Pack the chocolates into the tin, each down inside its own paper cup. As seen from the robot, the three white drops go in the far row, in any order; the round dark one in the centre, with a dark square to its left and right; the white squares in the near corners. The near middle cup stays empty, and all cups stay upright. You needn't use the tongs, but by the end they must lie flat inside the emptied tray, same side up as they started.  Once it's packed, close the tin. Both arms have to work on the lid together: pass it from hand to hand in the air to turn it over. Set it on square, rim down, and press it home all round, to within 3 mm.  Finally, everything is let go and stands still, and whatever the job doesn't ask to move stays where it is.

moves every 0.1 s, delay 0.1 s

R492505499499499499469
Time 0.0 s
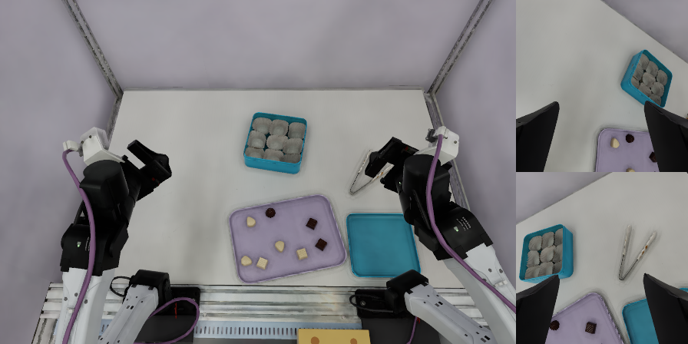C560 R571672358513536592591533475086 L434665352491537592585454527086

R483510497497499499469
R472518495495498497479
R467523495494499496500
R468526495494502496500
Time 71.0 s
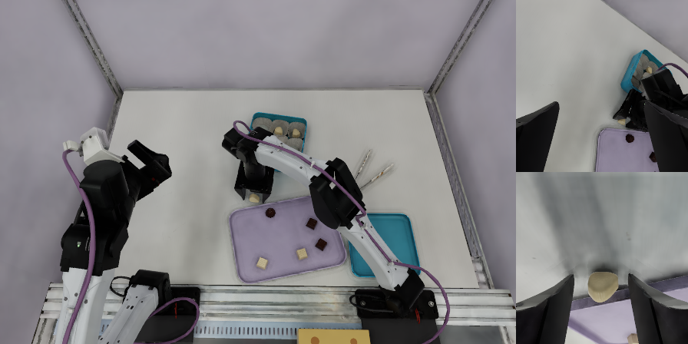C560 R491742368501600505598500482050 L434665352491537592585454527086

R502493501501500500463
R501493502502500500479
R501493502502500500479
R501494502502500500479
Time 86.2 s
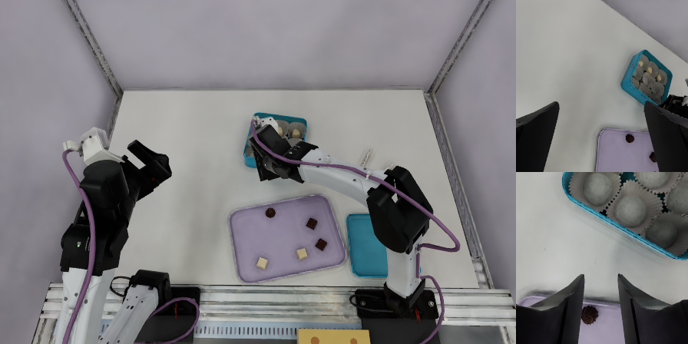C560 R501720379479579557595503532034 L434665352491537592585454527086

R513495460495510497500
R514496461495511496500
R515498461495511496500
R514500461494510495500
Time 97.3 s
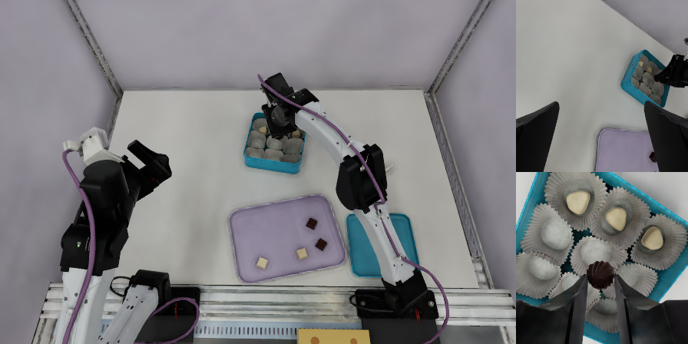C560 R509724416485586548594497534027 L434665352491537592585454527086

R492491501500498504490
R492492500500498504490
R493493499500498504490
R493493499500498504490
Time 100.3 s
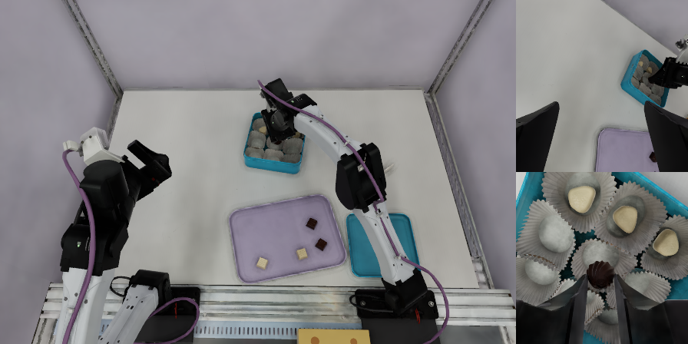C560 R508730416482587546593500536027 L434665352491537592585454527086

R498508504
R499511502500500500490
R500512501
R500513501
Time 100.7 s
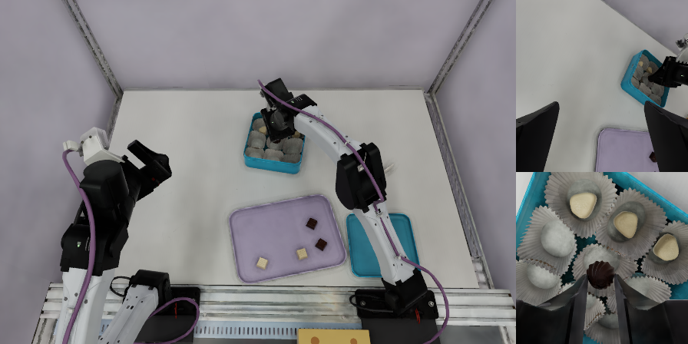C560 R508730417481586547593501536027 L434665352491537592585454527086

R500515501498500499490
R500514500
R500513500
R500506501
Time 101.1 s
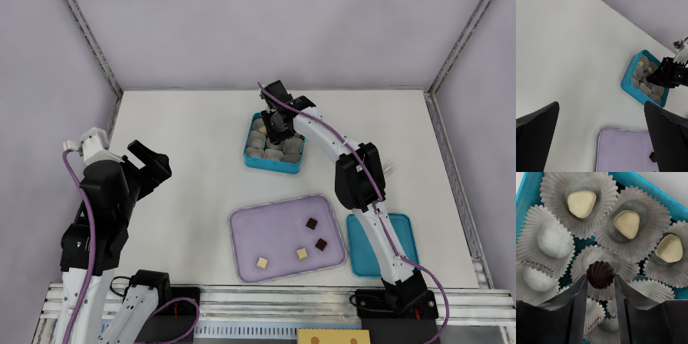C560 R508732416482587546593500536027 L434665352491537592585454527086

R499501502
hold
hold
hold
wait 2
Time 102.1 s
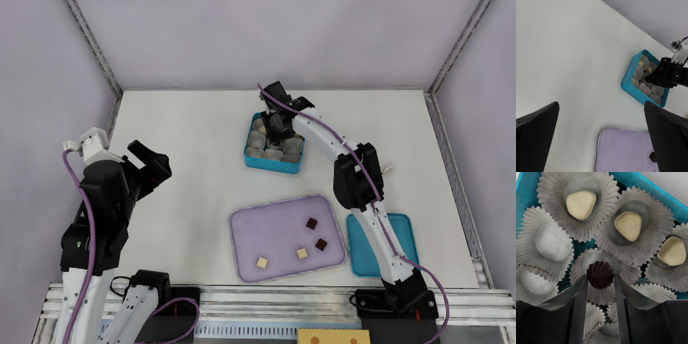C560 R508733417482587545593500536027 L434665352491537592585454527086

R500500500501500500514
R500500500501500500505
hold
R500500500500500500495
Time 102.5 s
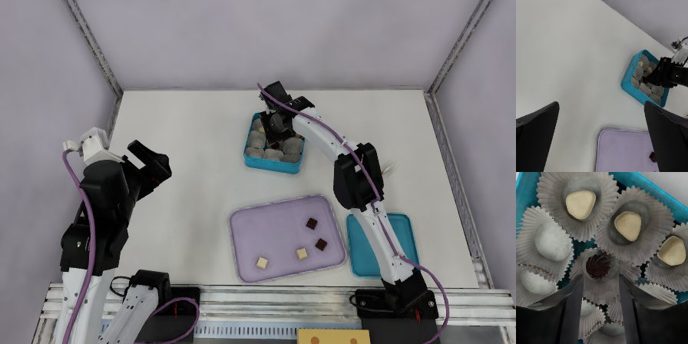C560 R508733417482587545593500536034 L434665352491537592585454527086

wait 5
R500491500502500501500
R500481499503500502500
R500462499505500503500
R500442499508500505500
R503427491510498506500
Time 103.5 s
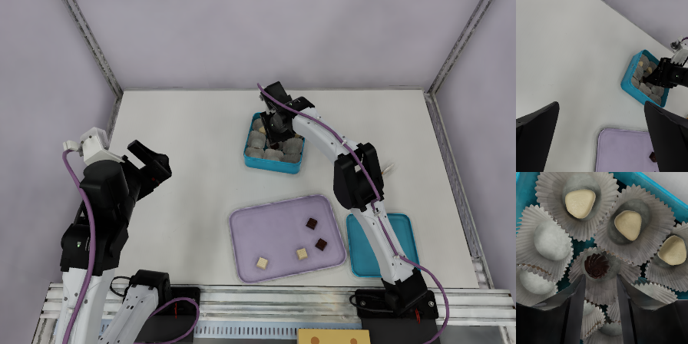C560 R508733417482587545593500536031 L434665352491537592585454527086

R505417484511497507500
R510434470508494505500
R511457464505492504500
R513482458502491501500
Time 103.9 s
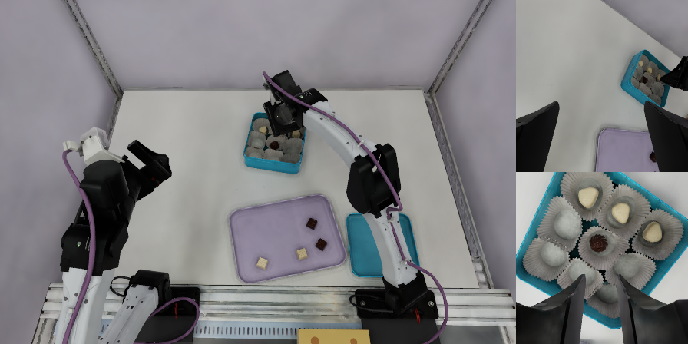C560 R511715411478584550592502538031 L434665352491537592585454527086

R509494469501492501500
R508495470502492501500
R507490470504491502500
R510488461504490502500
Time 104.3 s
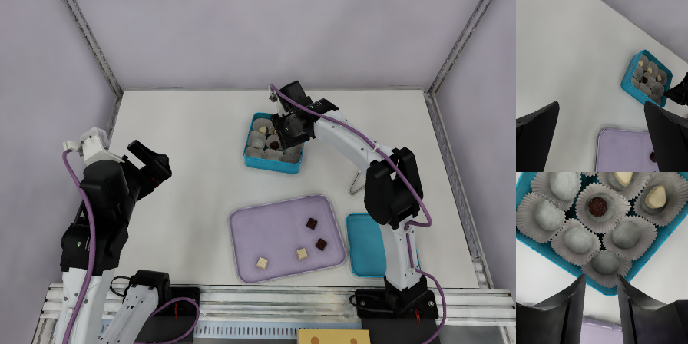C560 R516717400477586545590501544031 L434665352491537592585454527086

R505483470505491503500
R503483470505491504500
R503488468505490504500
R507496457503489502500
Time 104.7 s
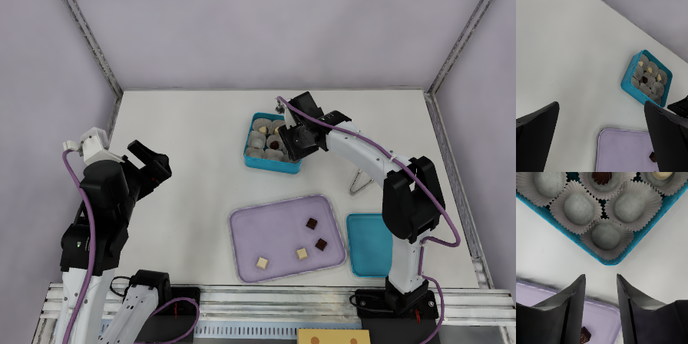C560 R521716390474586544587501550031 L434665352491537592585454527086

R504495465503490502500
R502492467505490503500
R502494466506490504500
R507499457505489504500
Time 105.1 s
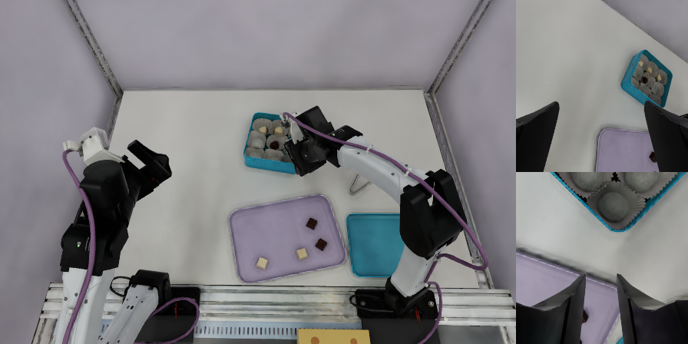C560 R525717379471586542583501556031 L434665352491537592585454527086

R503497465504490504500
R502495467505490504500
R503497467505490504500
R508503457504489503500
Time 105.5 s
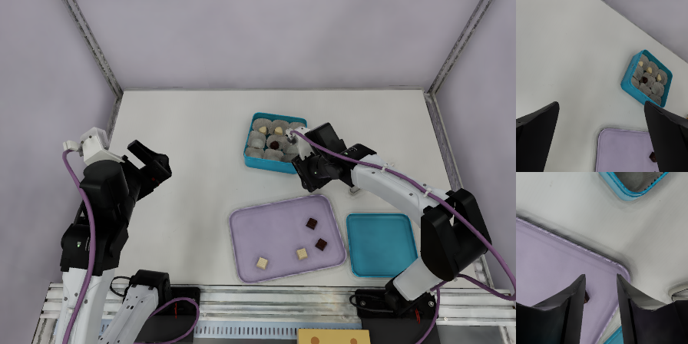C560 R529717368466585541578501562031 L434665352491537592585454527086

R505501464504490503500
R504500466504490504500
R504501465504490504500
R509505457503489503500
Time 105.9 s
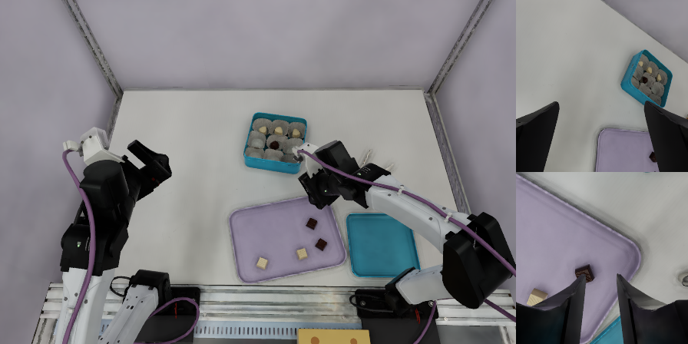C560 R533718357462584540573501568031 L434665352491537592585454527086

R506503464502490502500
R506502464502490502500
R508506461501490501500
R511510456500490501500
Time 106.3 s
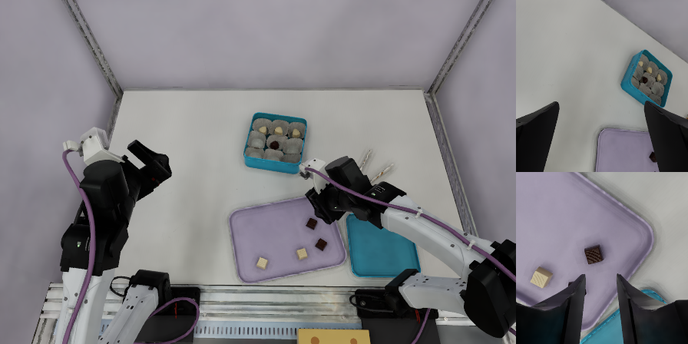C560 R535718347457581540568500573031 L434665352491537592585454527086

R511510457500490501500
R509509464500491500500
R508512468499492499500
R507513472498493499500
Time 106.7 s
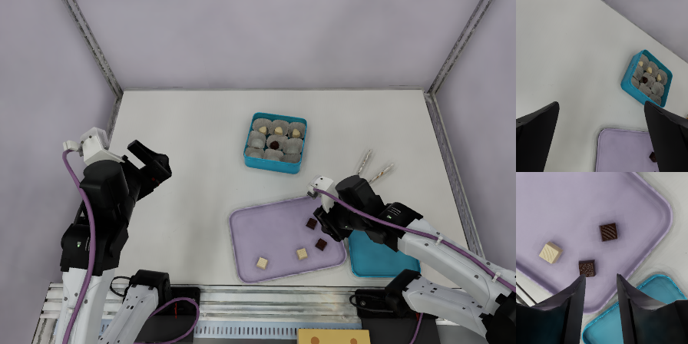C560 R539719337453579539562499578031 L434665352491537592585454527086

R504515479497494499500
R501516485497495499500
R499517488498496499500
R497517489498496499500
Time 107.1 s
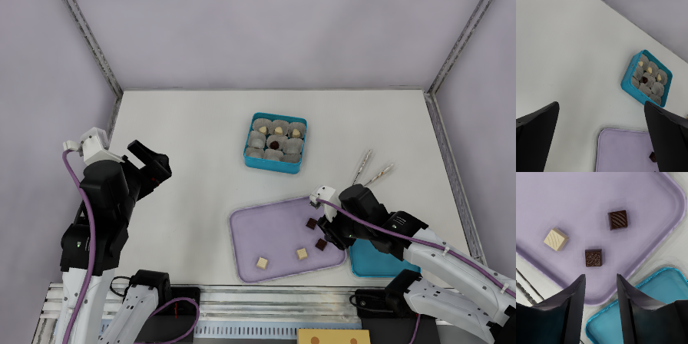C560 R540721332452580536560499580031 L434665352491537592585454527086

R496515492499497500500
R495512497
R494512500
R495510499
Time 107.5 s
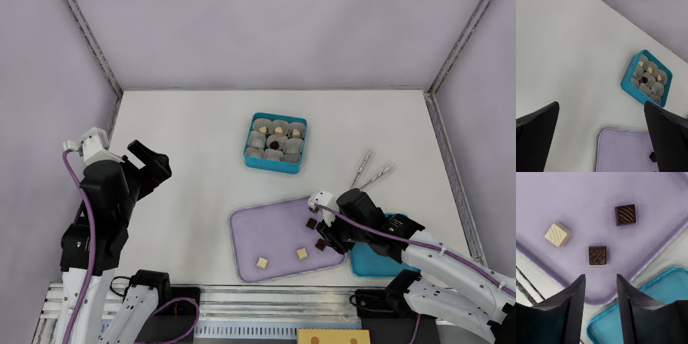C560 R540724331452581534558500582031 L434665352491537592585454527086

R496508498
R497505497
R497505497
R498505496
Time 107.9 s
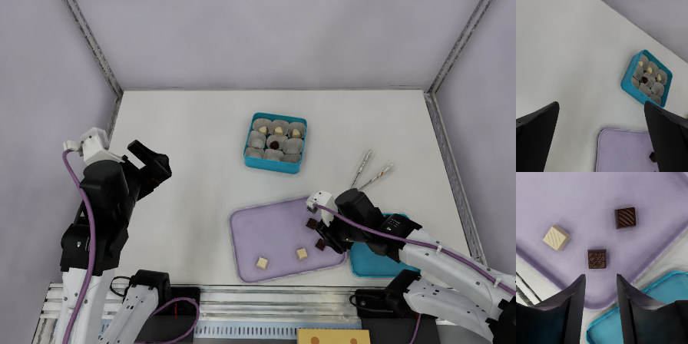C560 R539725332452581535558499582031 L434665352491537592585454527086

R498505496
R498506496
R498506496
R498506496
R498506496
R498506496
R499505496
R499503498
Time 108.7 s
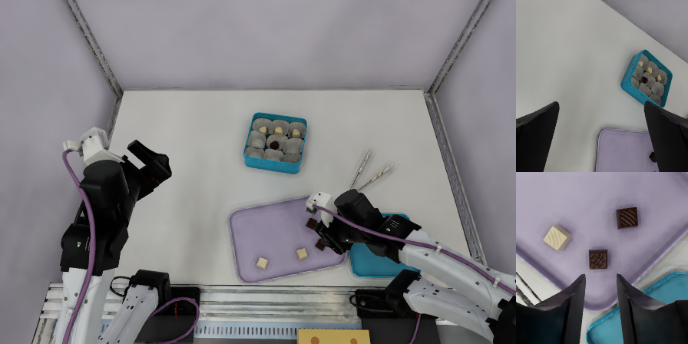C560 R539726331452581534557499582031 L434665352491537592585454527086

R499503498
R499503497
R499503497
R499503497
R499503497
R499503497
R499503498
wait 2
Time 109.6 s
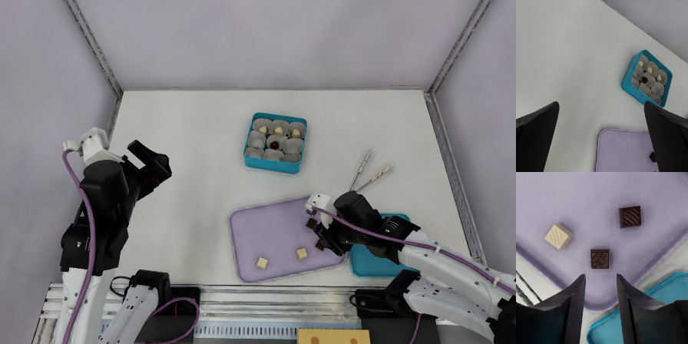C560 R539727331452581534556500583031 L434665352491537592585454527086

hold
hold
hold
R499506501500500500525
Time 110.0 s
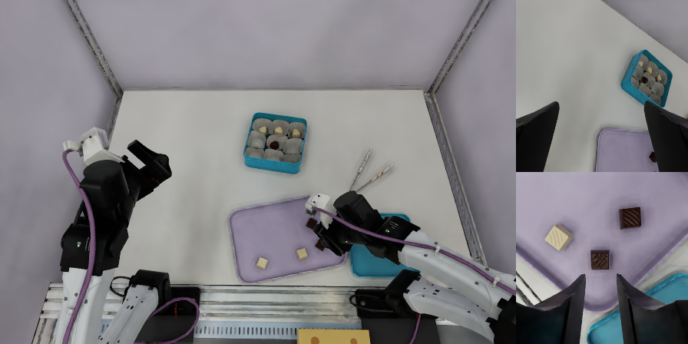C560 R539727331451581534557500582031 L434665352491537592585454527086

R498512501500500500525
R497518502500499500518
R496519502
R495515504
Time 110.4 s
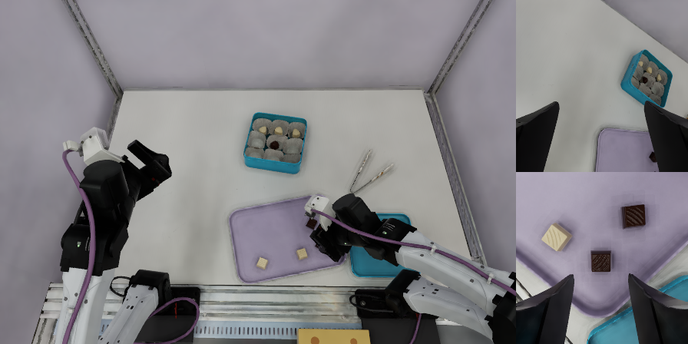C560 R539731330452581533557500583055 L434665352491537592585454527086

R494509505
R494507505
R495507504
R496508503
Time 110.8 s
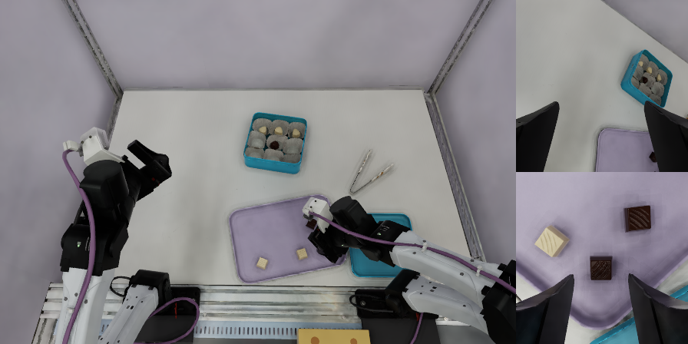C560 R538734331451581533556500583055 L434665352491537592585454527086

R497508503
R497507503
R497506503
R498504502
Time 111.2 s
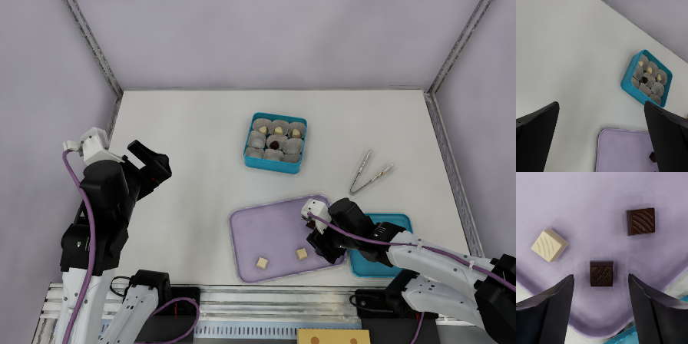C560 R537737331451581533556500583055 L434665352491537592585454527086

R498502502
R499501502
hold
hold
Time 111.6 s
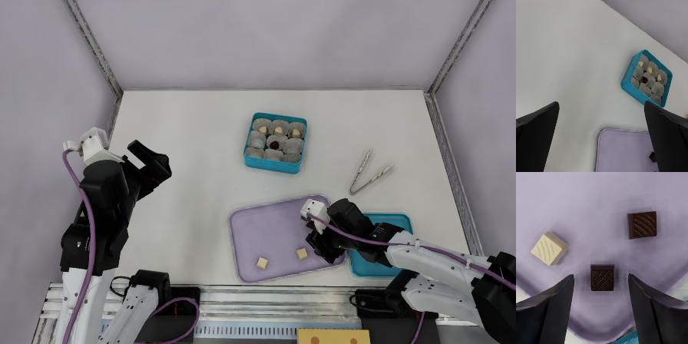C560 R536737331450580533556500583055 L434665352491537592585454527086

hold
hold
R501501500499500499460
R501500500500499500460
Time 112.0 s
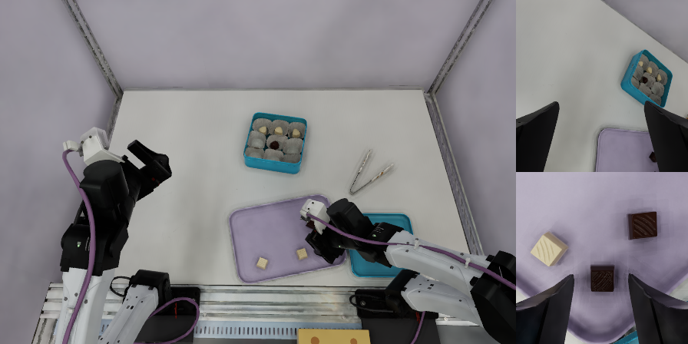C560 R536738331450580533556500583050 L434665352491537592585454527086

R501499501500499500470
R501499501500500500490
R501499501500500500490
R501499501500500500490
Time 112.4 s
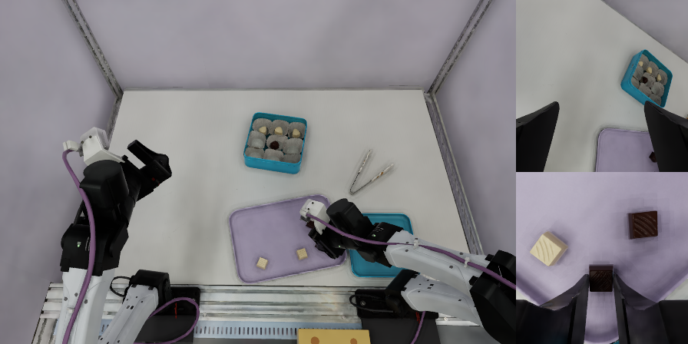C560 R536738331451581533556500583024 L434665352491537592585454527086

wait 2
R500490501
R500480501
R493465515501500501490
R484452531502501503490
R478458542502502503490
R479473543
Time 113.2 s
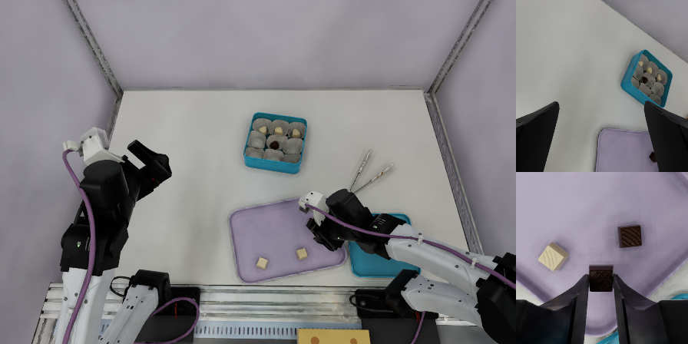C560 R534729337450579535557500582024 L434665352491537592585454527086

R481488538499500499490
R486492528
R483487531502499501490
R481483535503500503490
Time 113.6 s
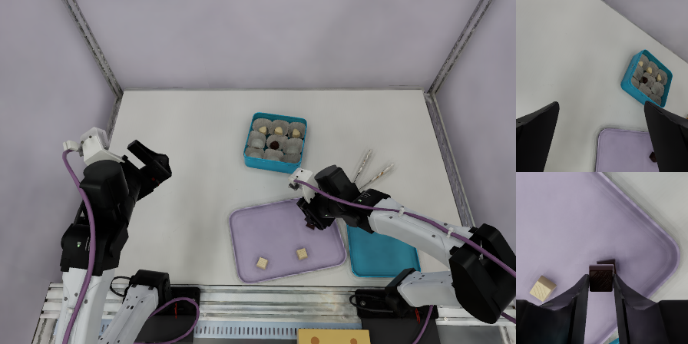C560 R529726348452581535560501580024 L434665352491537592585454527086

R477482543503500503490
R481484536503500503490
R480483536504500503490
R480482537504500503490
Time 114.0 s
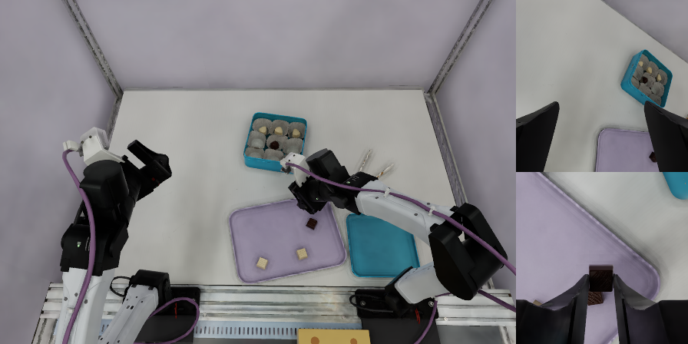C560 R524724358453580536562501579024 L434665352491537592585454527086

R476480544504501503490
R482483536503500502490
R483484534502501501490
R484484534
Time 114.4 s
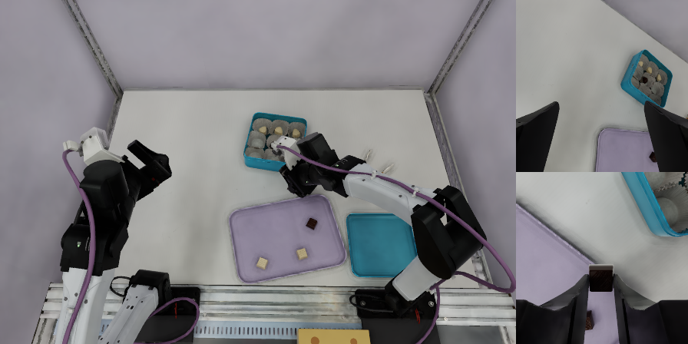C560 R517721369451578539563500578024 L434665352491537592585454527086

R481483541501501501490
R487486533
R488489531501502500490
R487489532501502500490
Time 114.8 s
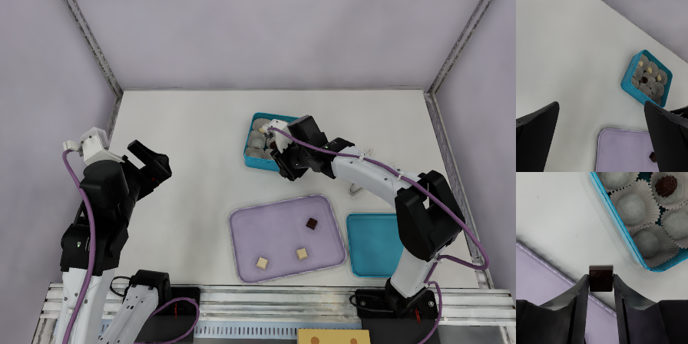C560 R512718380451577541564500576024 L434665352491537592585454527086

R481487540
R486489533501502500490
R489492533501503500490
R489495533500504500490
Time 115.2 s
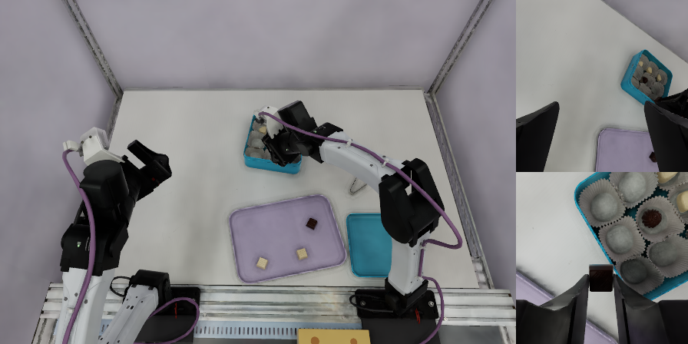C560 R506716390451576542565500576024 L434665352491537592585454527086

R485494541501504500490
R489495534500504500490
R490497532500504500490
R490498533500505500490
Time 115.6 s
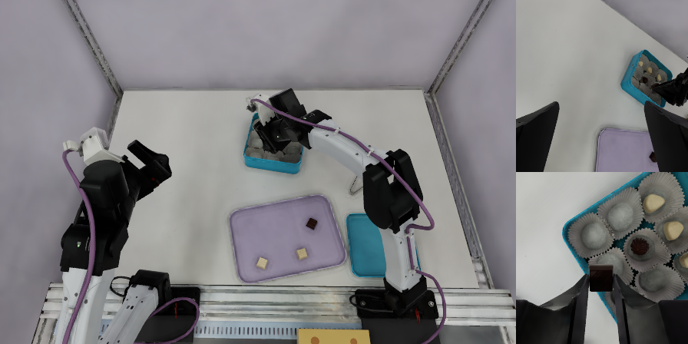C560 R500716401451575544566500575024 L434665352491537592585454527086

R488498536500505500490
R489502535500505500490
R494505527499504499490
R496504522499504499490
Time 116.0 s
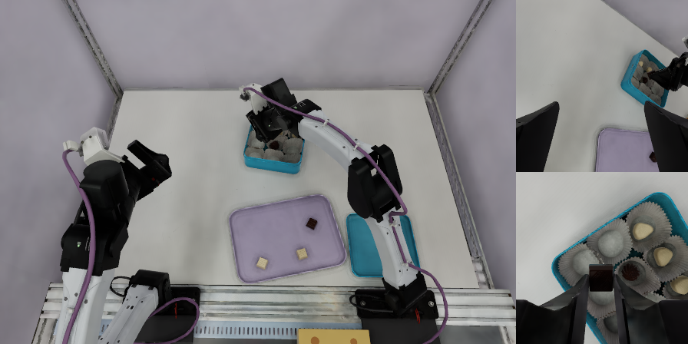C560 R495717411451574546568500573024 L434665352491537592585454527086

R499501517499504499490
R499501514500503499490
R500501512500503499490
R501502511
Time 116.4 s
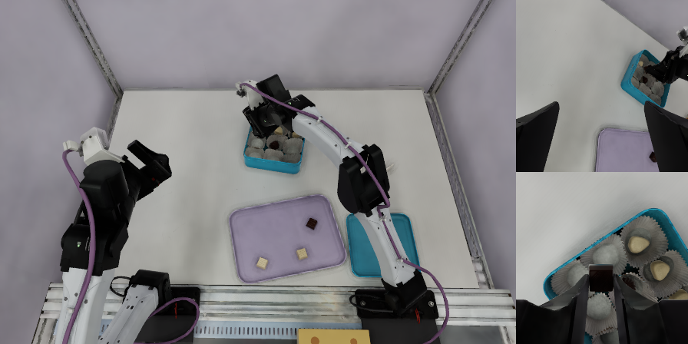C560 R492719416452575546569500573024 L434665352491537592585454527086

R501503510
R501503509
R501502509
R501501509
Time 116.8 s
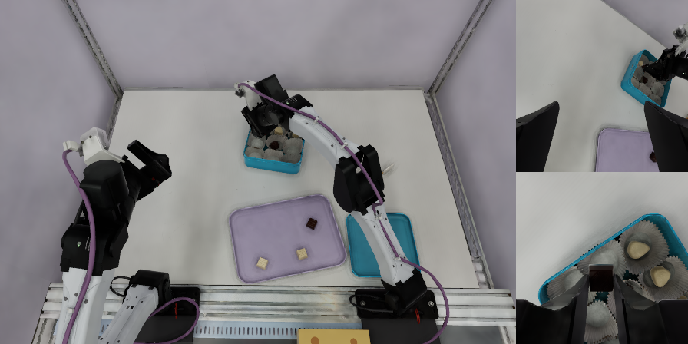C560 R491721418452575546569500572024 L434665352491537592585454527086

R502499508
R503498506
R503495505
R504495505
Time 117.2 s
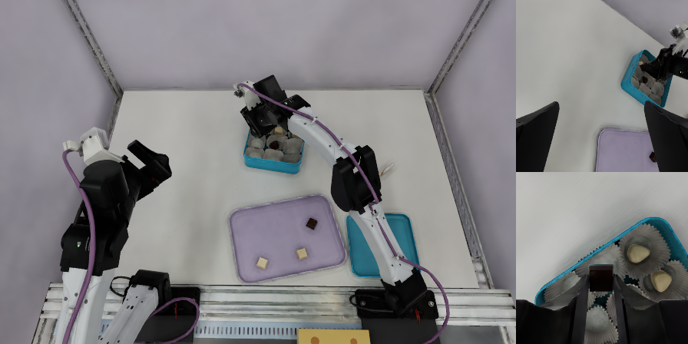C560 R491723419452575545569500572024 L434665352491537592585454527086

R504494505
R504495505
R504495505
R504494505
R504494505
R504495505
R504494505
R504494505
R504494505
R503494505
R504495505
R504494505
R503494505
R504495505
R503495505
R504495505
R503495505
R503495505
R503495505
R504495505
R503494505
R503495505
R503495504
R503497504
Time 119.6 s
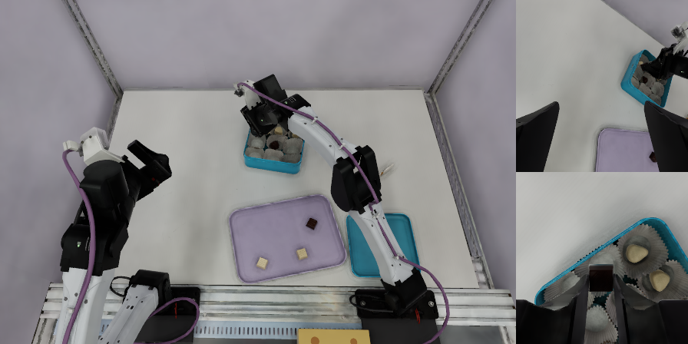C560 R491722419453575546569500572024 L434665352491537592585454527086

R503498503
R503498503
R503498503
R503498503
R503498503
R503498503
R503498503
R503498503
R504505504
R504511504
R503517504500501499490
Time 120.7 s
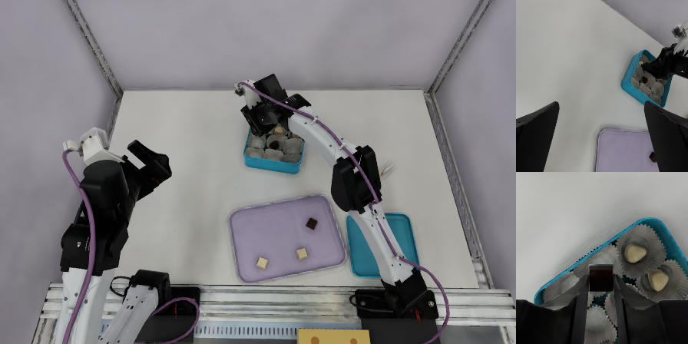C560 R491722419453575546570500572024 L434665352491537592585454527086

R501523502
R500522501499500499490
R499518501
R499516501
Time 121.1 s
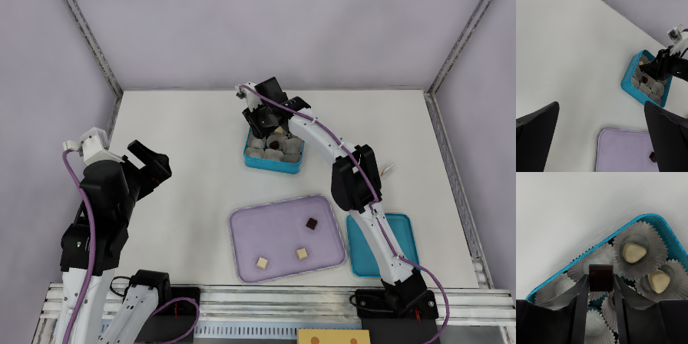C560 R492726420454576546570499571024 L434665352491537592585454527086

R500515501499500499490
R500515501
R500516500
R500514501
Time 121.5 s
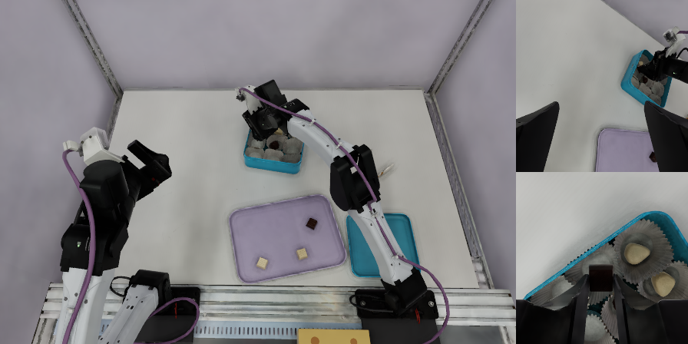C560 R492729420455577545570500571024 L434665352491537592585454527086

R499512501499500500490
R500510501
R500509501
R499505501
